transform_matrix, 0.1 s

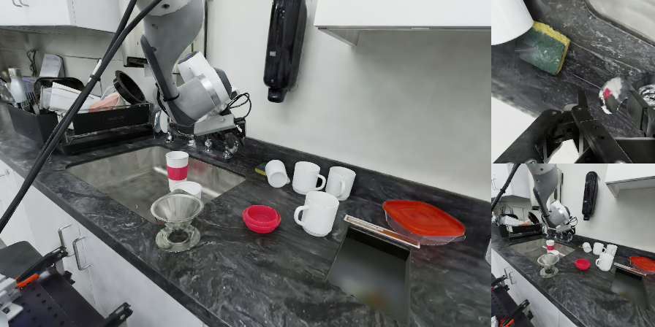R 747 3 104, 56 -16 -81, -25 90 -35, 41. Camera 29 -464 378, 80 47 -38, 53 -84 9
matrix: -0.788 -0.251 0.562 0.747 -0.402 0.902 -0.160 0.003 -0.467 -0.352 -0.811 0.104; gripper: 0.041

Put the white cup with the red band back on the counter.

matrix: -0.781 -0.263 0.566 0.739 -0.401 0.906 -0.132 0.011 -0.478 -0.330 -0.814 0.135; gripper: 0.044
